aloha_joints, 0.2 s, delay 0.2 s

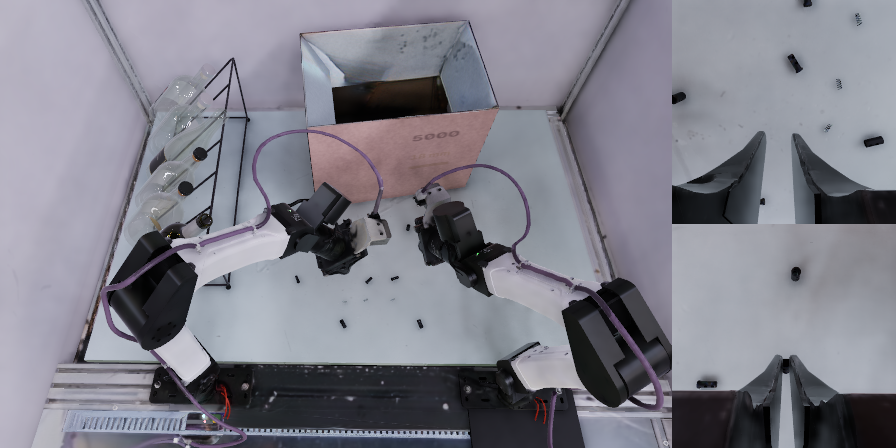R joints 30 76 32 2 3 5, 295 -148 61, 68 31 -66, 40 -92 -2, 6. L joints -44 94 61 -28 18 27, 236 21 77, 13 -55 -82, -97 -24 1, 19. Camera -183 9 954, 51 3 -86, 2 -100 -3
[-0.776, 1.636, 1.061, -0.482, 0.306, 0.471, 0.22, 0.515, 1.334, 0.561, 0.041, 0.058, 0.083, 0.07]

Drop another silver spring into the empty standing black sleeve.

[-0.933, 1.809, 1.270, -0.806, 0.184, 0.658, 0.23, 0.325, 1.374, 0.430, 0.525, -0.417, -0.223, 0.01]
